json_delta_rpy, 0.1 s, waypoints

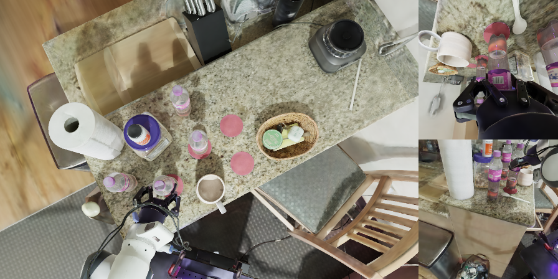R 461 216 143, 79 1 -61, -1 100 0, 59. Camera 487 80 1079, 16 5 -99, 28 -96 0

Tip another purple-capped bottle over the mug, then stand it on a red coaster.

{"arm": {"position": {"x": 0.0, "y": -0.8, "z": -11.7}, "rotation": {"roll": 0.3, "pitch": 0.5, "yaw": -0.1}, "grip": 0.23}}
